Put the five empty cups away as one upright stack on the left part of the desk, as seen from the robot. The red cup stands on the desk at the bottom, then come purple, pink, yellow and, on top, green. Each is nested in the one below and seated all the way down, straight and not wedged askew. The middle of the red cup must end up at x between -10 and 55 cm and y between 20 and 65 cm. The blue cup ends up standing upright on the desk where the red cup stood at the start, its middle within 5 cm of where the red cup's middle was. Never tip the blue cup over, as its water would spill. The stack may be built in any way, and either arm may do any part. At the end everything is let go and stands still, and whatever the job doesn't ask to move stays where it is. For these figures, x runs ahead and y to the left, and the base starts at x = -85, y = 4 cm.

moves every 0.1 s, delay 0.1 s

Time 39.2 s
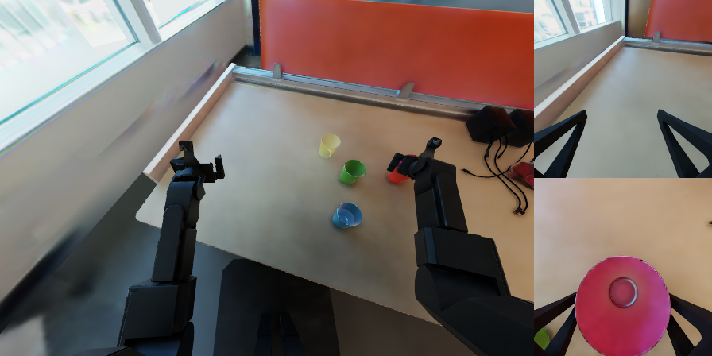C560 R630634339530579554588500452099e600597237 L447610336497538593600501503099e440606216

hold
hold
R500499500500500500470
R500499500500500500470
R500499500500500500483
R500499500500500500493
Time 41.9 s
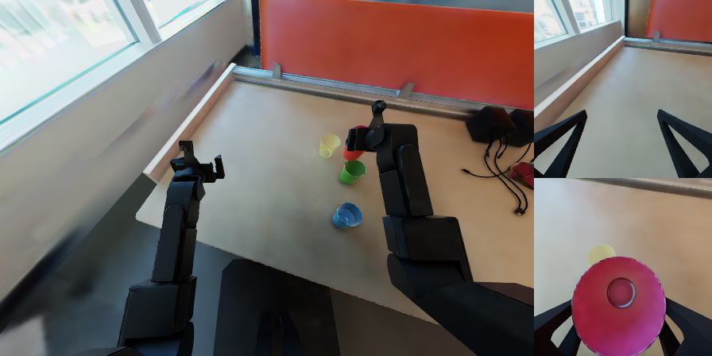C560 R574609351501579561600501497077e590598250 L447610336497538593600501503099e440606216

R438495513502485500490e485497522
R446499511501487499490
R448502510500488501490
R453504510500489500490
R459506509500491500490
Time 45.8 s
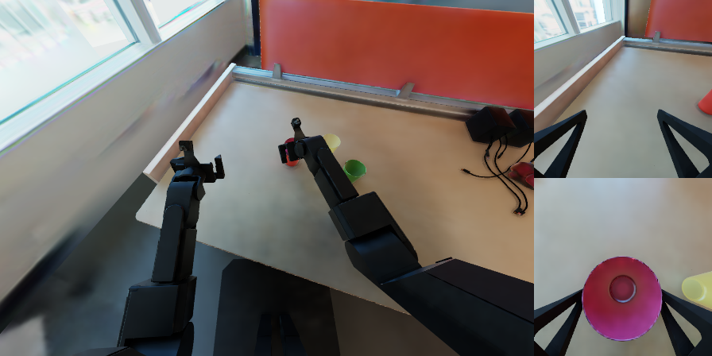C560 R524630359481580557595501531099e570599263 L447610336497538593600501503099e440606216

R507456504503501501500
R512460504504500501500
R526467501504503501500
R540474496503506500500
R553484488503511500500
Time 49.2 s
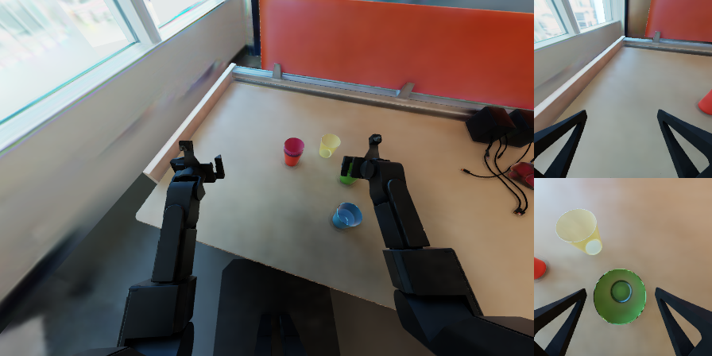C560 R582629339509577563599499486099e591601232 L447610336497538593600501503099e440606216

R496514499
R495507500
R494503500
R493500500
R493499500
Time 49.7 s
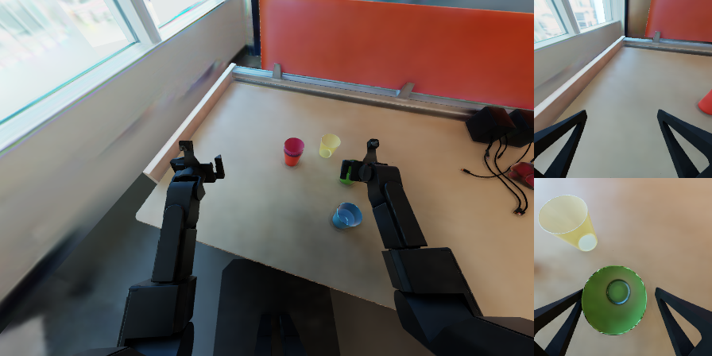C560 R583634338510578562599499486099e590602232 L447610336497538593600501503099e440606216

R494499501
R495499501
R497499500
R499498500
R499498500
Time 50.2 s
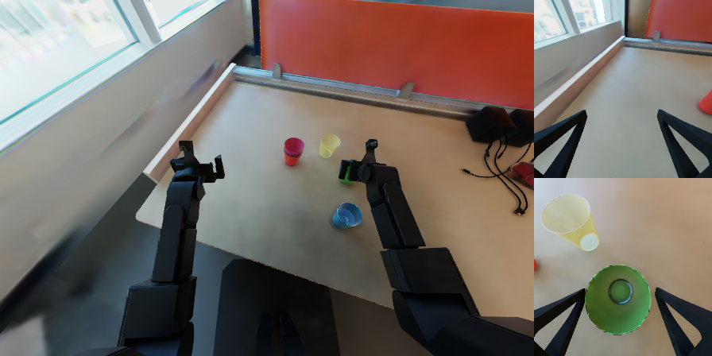C560 R582634338509578562599500486099e590602232 L447610336497538593600501503099e440606216

R499498501
R500499500501500500470
R500498500501499500470
R500499499500500500483
R500500499500500500493
R500500500500500500493
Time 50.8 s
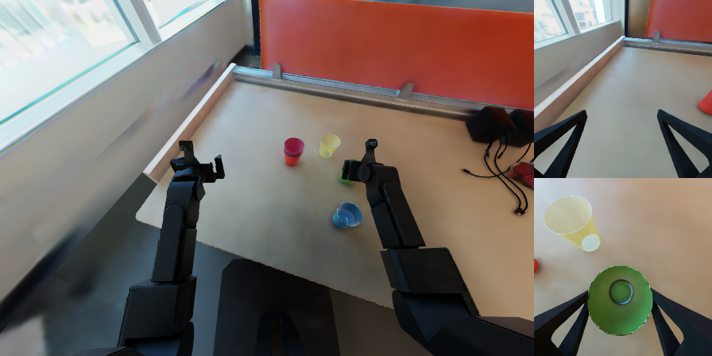C560 R582634339508578562599500487077e590602232 L447610336497538593600501503099e440606216

R501500499500500500493
R500490499
R501481499
R501464503
R501453507503499499490
R501447513504498499490
R504445518505498498490
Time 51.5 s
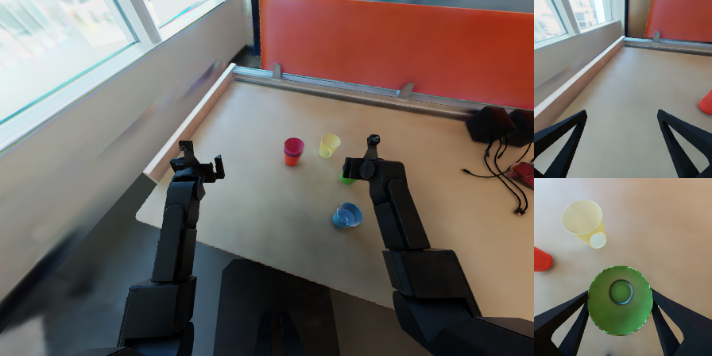C560 R579626336506581558599501488077e590602233 L447610336497538593600501503099e440606216

R502448522506497498490
R499457521505496499490
R498467524504496499490
R497473527504495498490
R493482530503494499490
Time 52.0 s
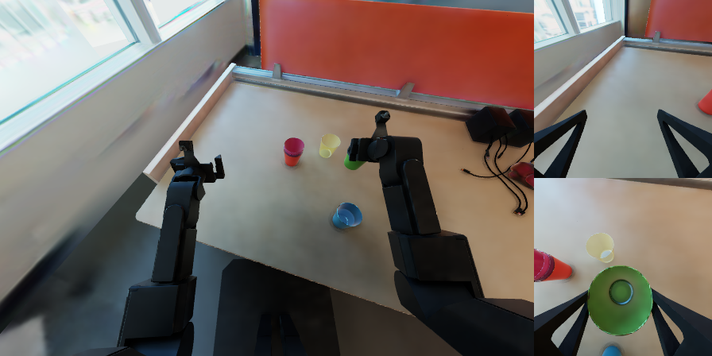C560 R577610343503579561600502494077e593599242 L447610336497538593600501503099e440606216

R494491531501494499490
R496496528500496499490
R498495525500497499490
R500496516e507491515
R502495510e507493509
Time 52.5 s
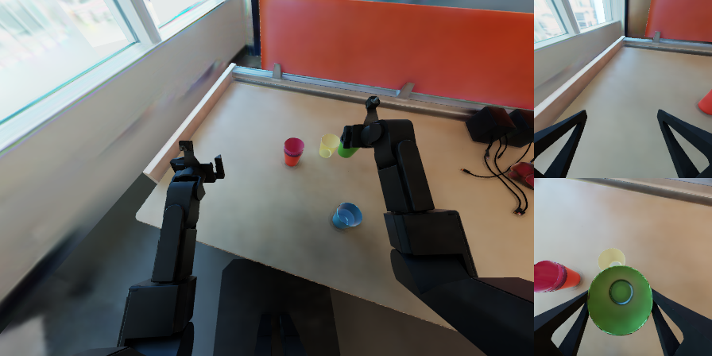C560 R572608353497579562600502503077e593597252 L447610336497538593600501503099e440606216

R506495505
R507493506
R507493506
R506493506
R505494505
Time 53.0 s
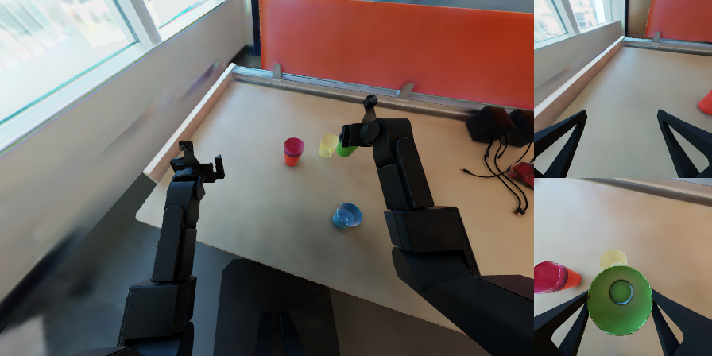C560 R572608354497579561600501503077e594596253 L447610336497538593600501503099e440606216

R502497503
R501498501
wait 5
R495499510
R491499520
R486500528501501499490
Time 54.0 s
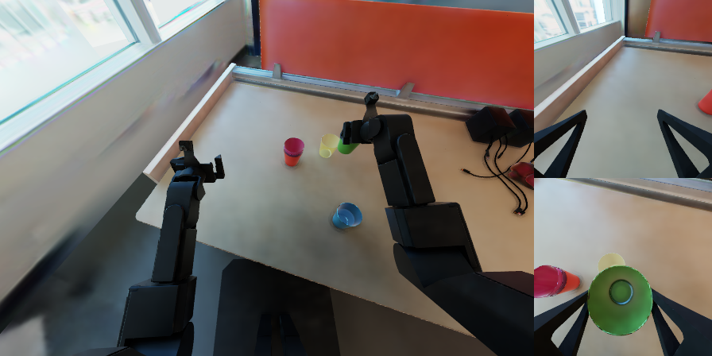C560 R573606357498578562600500503077e594595256 L447610336497538593600501503099e440606216

R482503529
R480511523
R486514519
R491515511
R491513508
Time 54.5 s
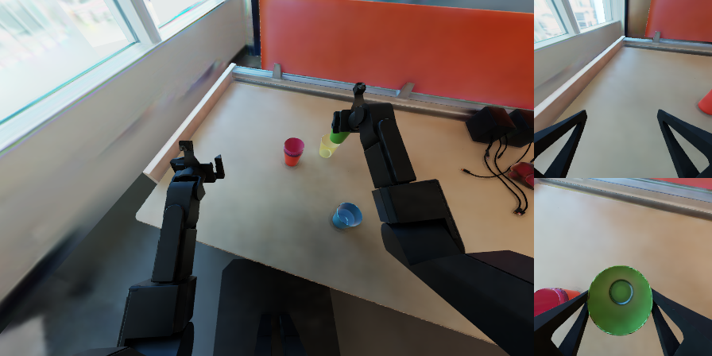C560 R568608370499577564600500502077e589592266 L447610336497538593600501503099e440606216

R492507504
R493503502
R494501501
R494501501
R494501500
R494500500
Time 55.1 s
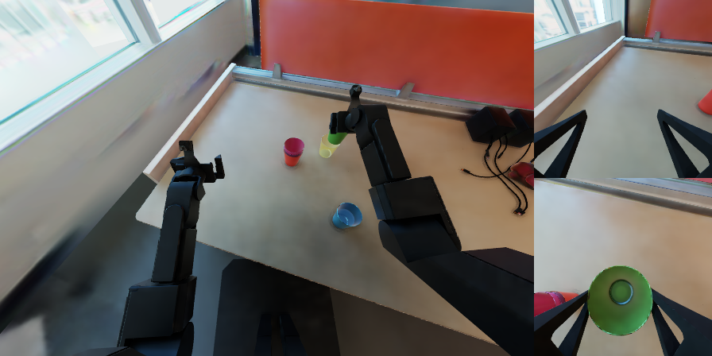C560 R567610371499578563600500502077e588592268 L447610336497538593600501503099e440606216

R495508500
R498516500
R498527498
R498534496
R498537494497500500490
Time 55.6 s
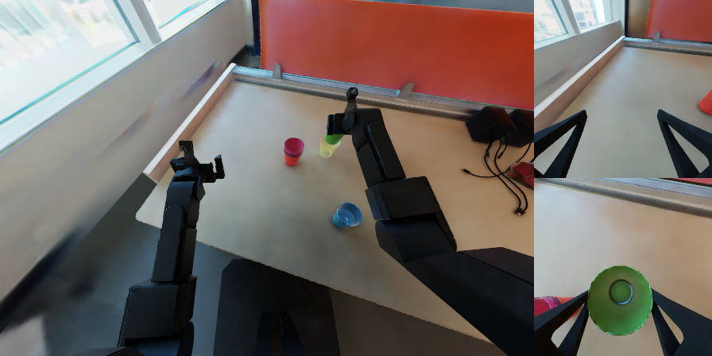C560 R566614373499576565600500502077e586592268 L447610336497538593600501503099e440606216

R498539491496500500490
R499534491496500500490
R501528491497500500490
R501518492
R500513492
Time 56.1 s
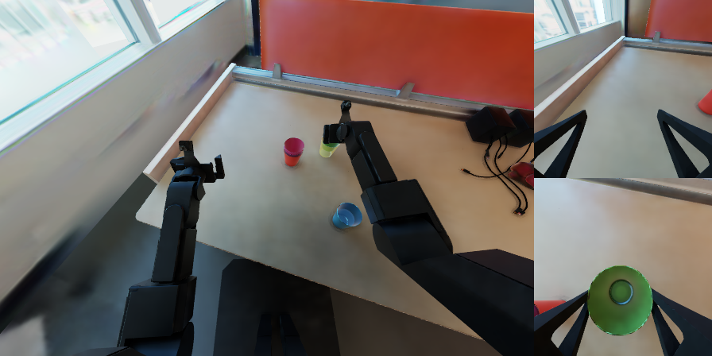C560 R566625374499576565600500501077e585593267 L447610336497538593600501503099e440606216

R499509493
R499508493
R499508494
R499508494
R499506495
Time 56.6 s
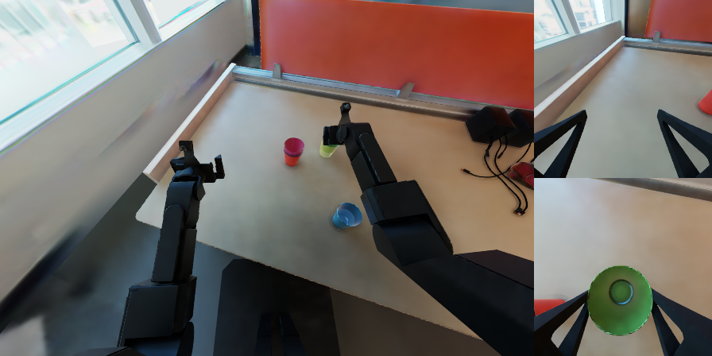C560 R566626373499577564600500501077e585593267 L447610336497538593600501503099e440606216

R499503497
R500501499499500500524
R500500499499500500524
R500499500500500500517
hold
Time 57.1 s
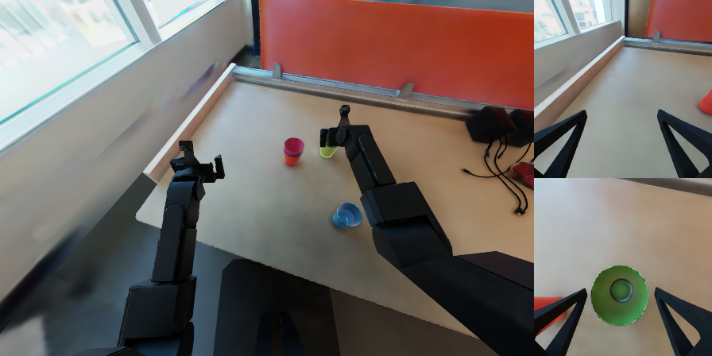C560 R566628372499578563600500502098e585594266 L447610336497538593600501503099e440606216

hold
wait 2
R500506500
R500512501
R499517499
R499517499
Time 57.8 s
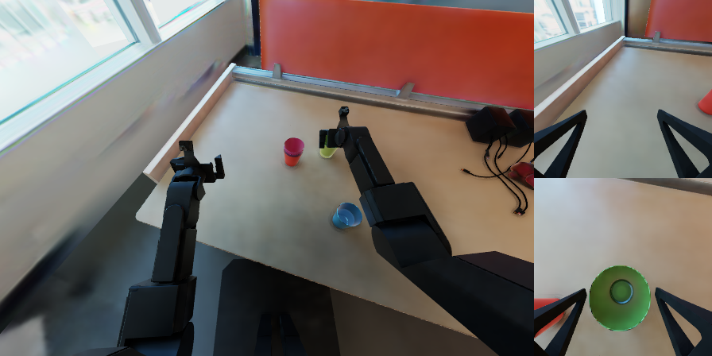C560 R566630372499577564600500502099e584594266 L447610336497538593600501503099e440606216

R499510499
R500505499
hold
hold
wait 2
R500499500500500500470
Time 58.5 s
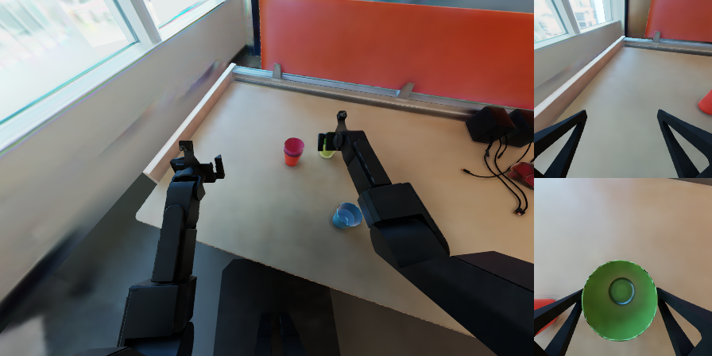C560 R566634372499578563600500501099e584594266 L447610336497538593600501503099e440606216

R500499500500500500470
R500498500500500500483
R500498500500500500493
R500498501500500500493
R500498500500500500493
R500488500
R500478501
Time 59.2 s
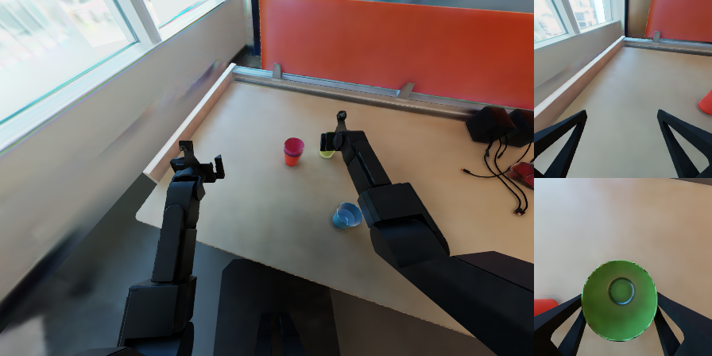C560 R566634372499578562600500502077e584594266 L447610336497538593600501503099e440606216

R500462503502498500490
R501449504503497500490
R503439505504496499490
R504434507505495500490
R499435509506494501490
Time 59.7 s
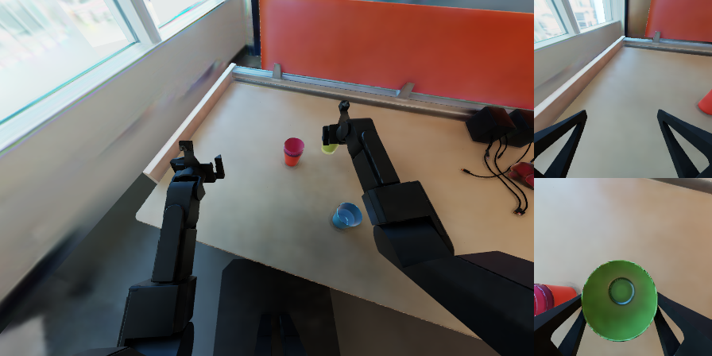C560 R564620369496581558600500507077e586593266 L447610336497538593600501503099e440606216

R497441508506493500490
R492457503504490500490
R489467501504488500490
R487478500503488500490
R486484500503489500490
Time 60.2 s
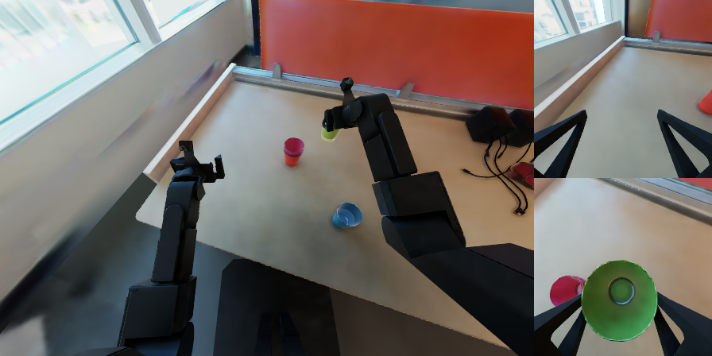C560 R558604369485580558597501524077e590590270 L447610336497538593600501503099e440606216

R494486502503494500490
R501487503
R504487504
R504487504
R504487504
R504487504
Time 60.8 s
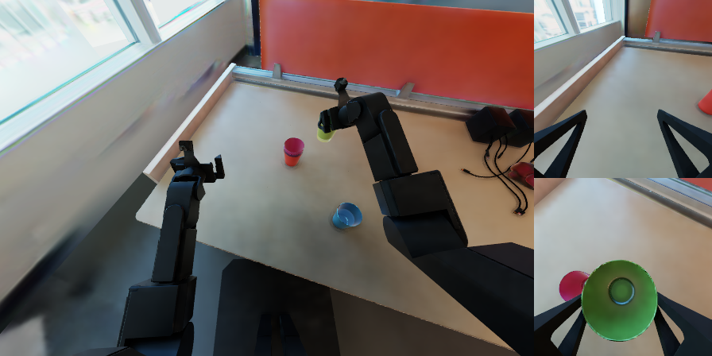C560 R554603368480580557595501532077e590589270 L447610336497538593600501503099e440606216

R503489503
R501494501
R501497500
R501498500
hold
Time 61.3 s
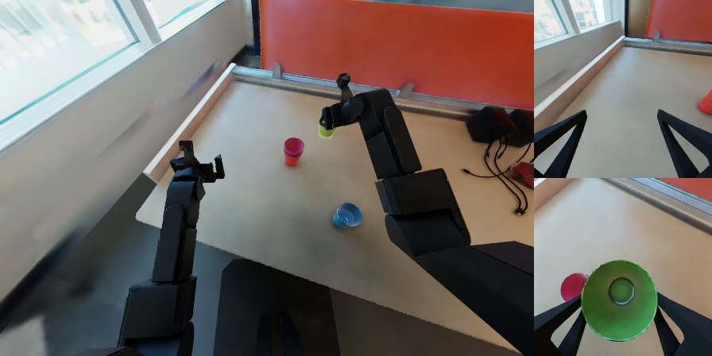C560 R555600369480578559595500532077e590589271 L447610336497538593600501503099e440606216

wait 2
R488499497
R476499493
R458500488
R442503483499499501490
R442507480
R449510481
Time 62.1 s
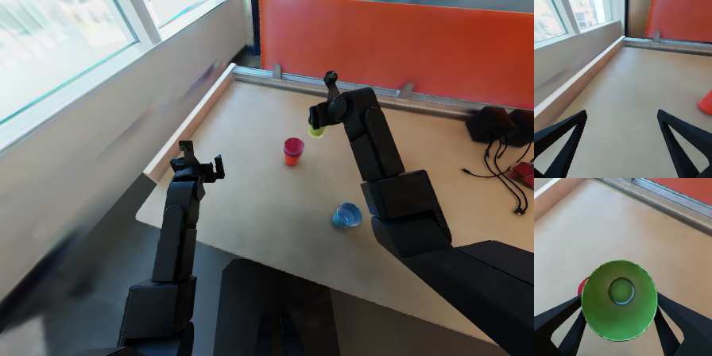C560 R542598366482578560595499530077e584591272 L447610336497538593600501503099e440606216

R465513485
R471516488e487505495
R479516489e492504496
R482514490
R489511493
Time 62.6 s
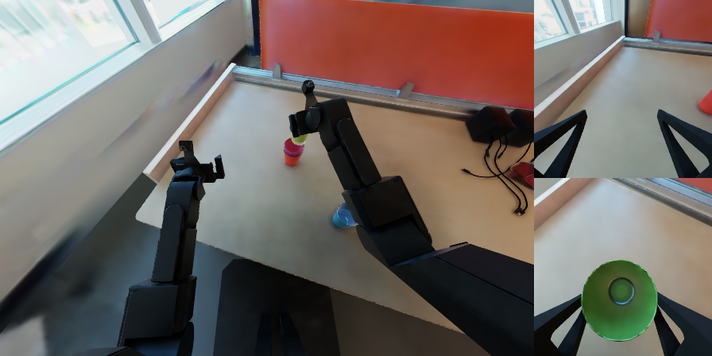C560 R529601361481578560595500531077e576593271 L447610336497538593600501503099e440606216

R490509494
R494509495
R494509495
R494509495
R495507495
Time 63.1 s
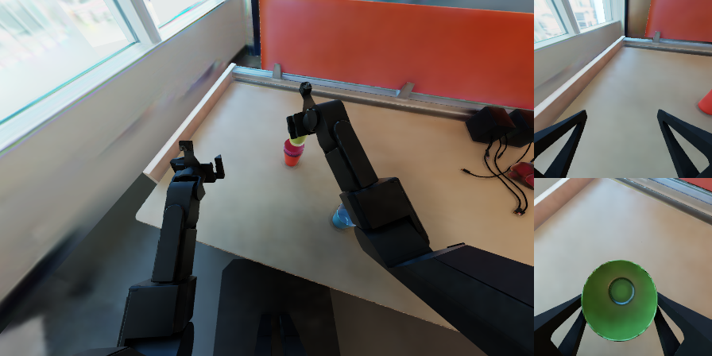C560 R527602361481578560595500531077e575594270 L447610336497538593600501503099e440606216

R498512498
R500518499
R500529498
R499534497
R500534497497500499490
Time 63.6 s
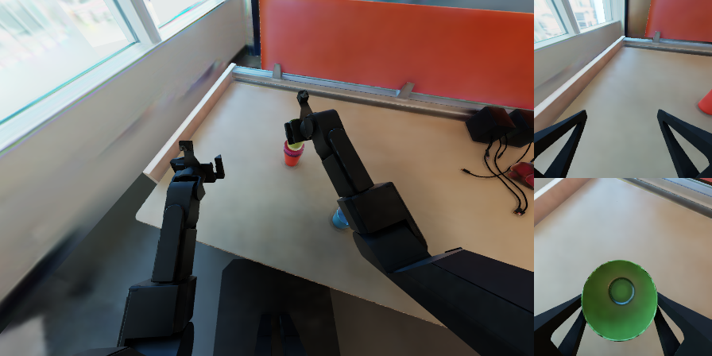C560 R526609360480577561595500531077e575596268 L447610336497538593600501503099e440606216

R499532498
R500525498
R501521497
R501512498
R501507499
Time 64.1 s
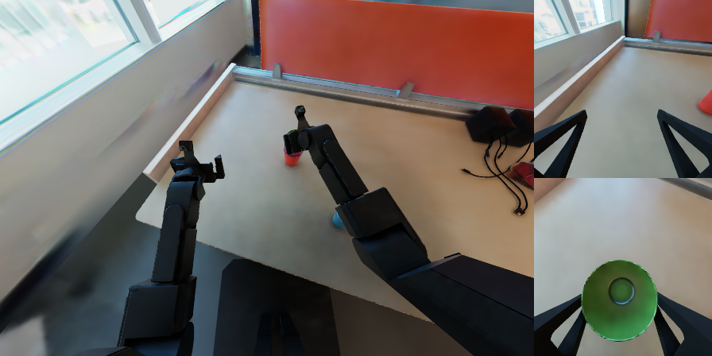C560 R526620360480578559595501531077e574597265 L447610336497538593600501503099e440606216

R500503499
R500502499
R500502499
R500502499
R500502499
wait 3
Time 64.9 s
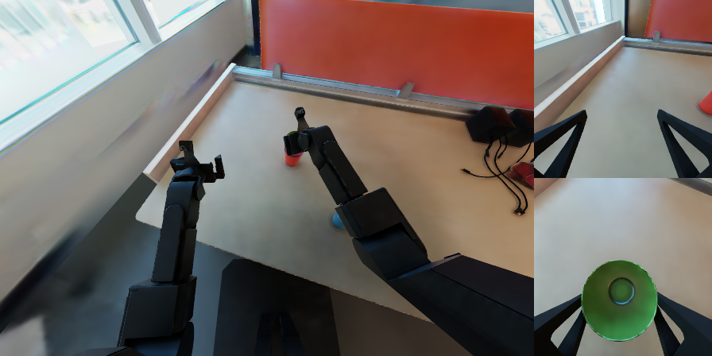C560 R526621360481578559595500531077e574597265 L447610336497538593600501503099e440606216

hold
R500500500500500500524
R500500500500500500524
R500499500500500500517
hold
hold
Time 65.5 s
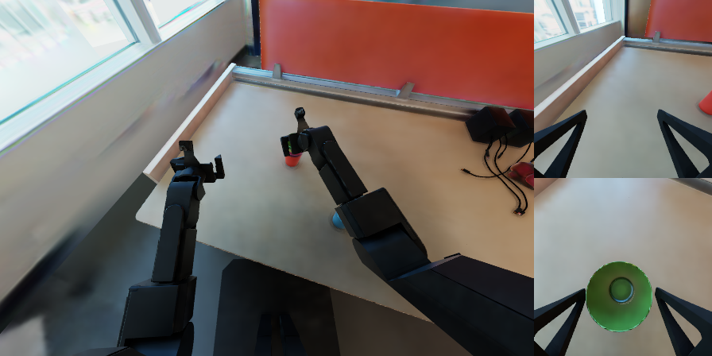C560 R526621360481579559595500531099e574597265 L447610336497538593600501503099e440606216

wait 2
R500487500
R500474500
R500462501
R502456502504500501500
R509461494505501501500
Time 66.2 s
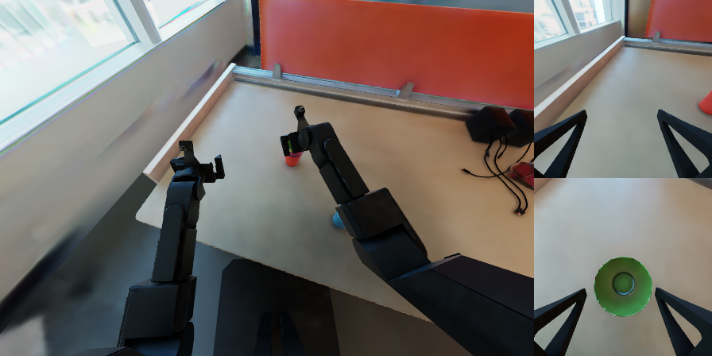C560 R525617357481581555595501532099e575597264 L447610336497538593600501503099e440606216

R515466486506501501500
R527477471504504500500
R535491457502508499500
R536493449502509499500
R535489446503509500500
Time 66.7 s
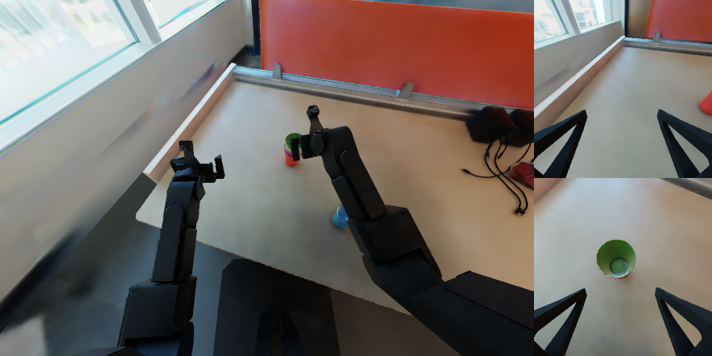C560 R534610343485580558597500525099e580600253 L447610336497538593600501503099e440606216

R537487448504509500500
R537488447503509500500
R533489453503508499500
R529490458503507499500
R527499462503507500500
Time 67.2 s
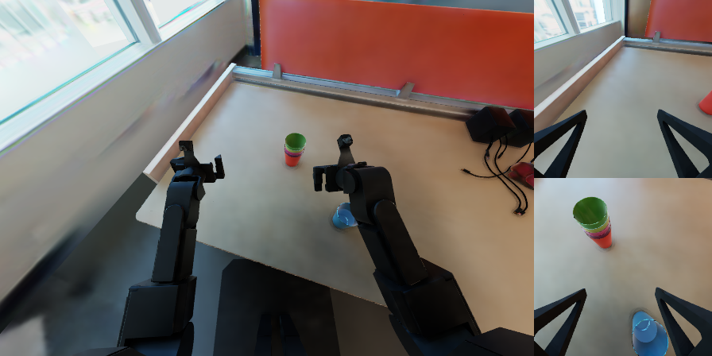C560 R549610317494580559600501510099e588603226 L447610336497538593600501503099e440606216

R528507463503507499500
R526519464501506499500e516485452
R523524470501506499500e513484457
R519525475500504499500
R516524478499503500500
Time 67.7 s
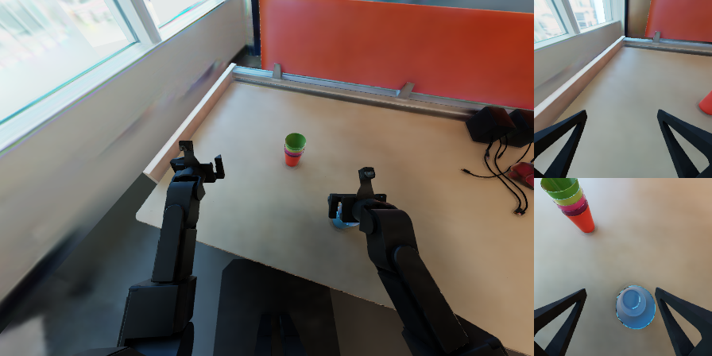C560 R559618300500577563600501499099e593598203 L447610336497538593600501503099e440606216

R516521483498502499500
R515516487
R510507495
R507502498
R505499502
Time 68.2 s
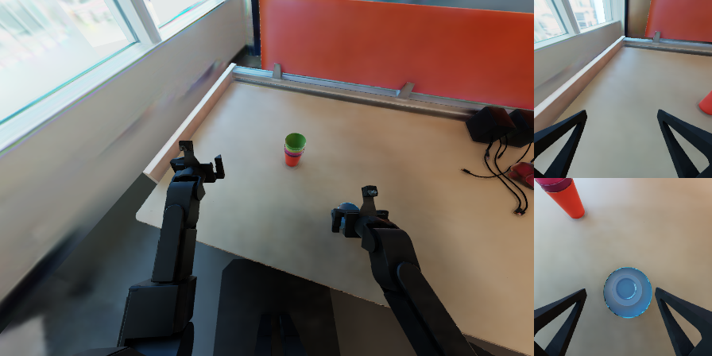C560 R563626293502578562600501497099e594594194 L447610336497538593600501503099e440606216

R505498502
R505498502
R505498502
R504498502
R503498502
R501499501
R501499501
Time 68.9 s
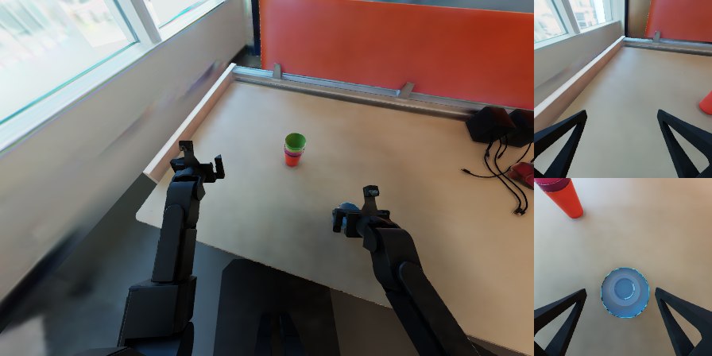C560 R564626293502578562600500497099e595594194 L447610336497538593600501503099e440606216

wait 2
R500505501
R500511501
R501516501
R501518500
R501515500
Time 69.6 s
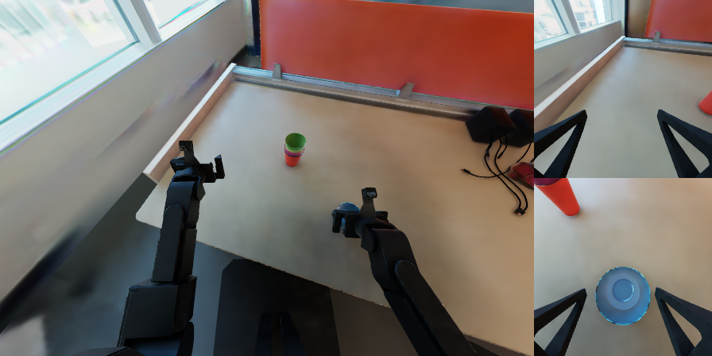C560 R565631294502578562600500496099e595594194 L447610336497538593600501503099e440606216

R501511500
R500505501
hold
R499498502
R499498502
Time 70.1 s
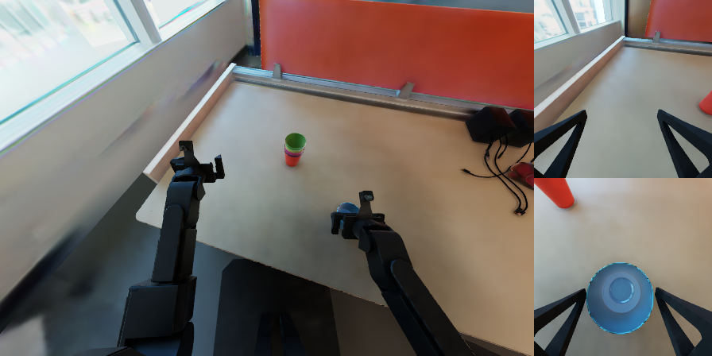C560 R565635294502579562600500496099e595594194 L447610336497538593600501503099e440606216

R499498502
R499498502
R499498501
R499498501
R499498501
R499498501
R499498501
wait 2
R500499500500500500470
R500499500500500500470
R500499500500500500483
R500499500500500500493
R500499500500500500492
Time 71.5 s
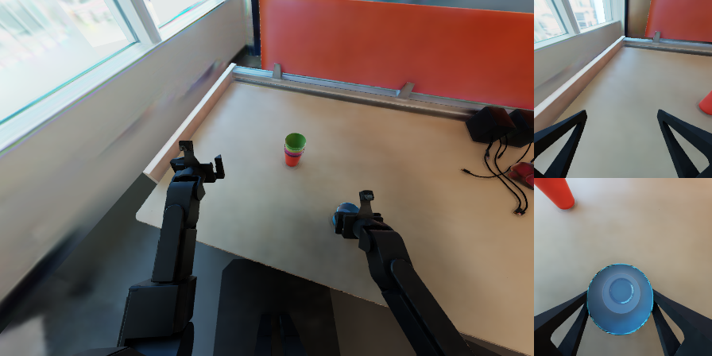C560 R565635294502579562600500496078e595594194 L447610336497538593600501503099e440606216

R500499500500500500492
R501490501
R502482502
R508476508
R516472514503501499490
R527476521503504499490
R531481524503506500490
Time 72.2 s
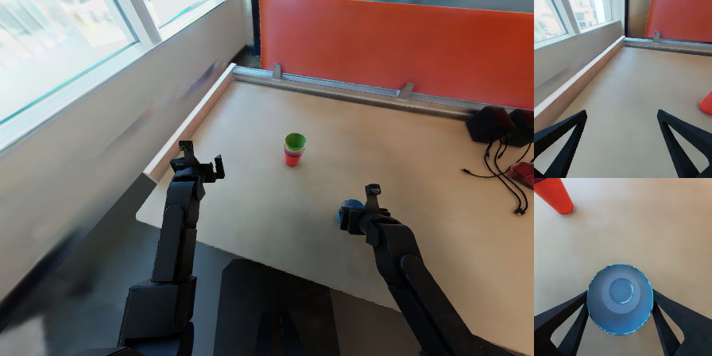C560 R569629296503580560600501495078e597594197 L447610336497538593600501503099e440606216

R540487529503508499490
R548494531501510498490
R555500533499512498490
R556501534500512498490
R558501535500512498490
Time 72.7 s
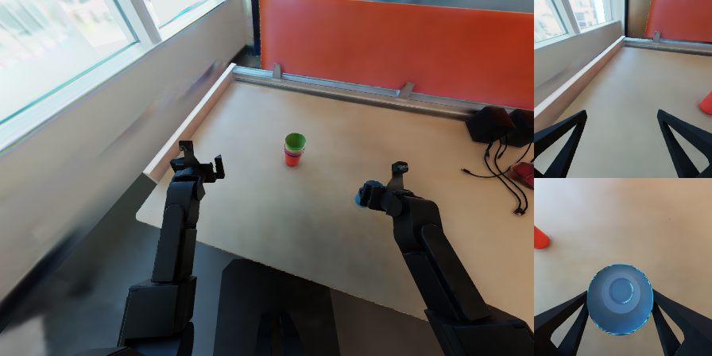C560 R588624312511578561598502480078e602594208 L447610336497538593600501503099e440606216

R557502533499512499490
R555501532499512498490
R552501529499511499490
R547502526499510499490
R546502523499510498490
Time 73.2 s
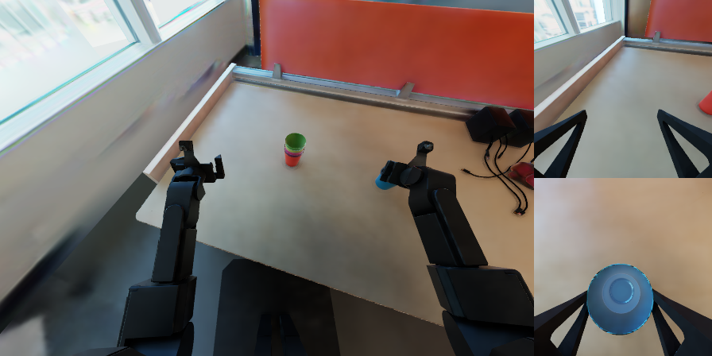C560 R612625328522578558592502462078e606594224 L447610336497538593600501503099e440606216

R539504520499507499490
R536506518499505500490
R531511513498503499490
R526513510e502496513
R517516504e499499507
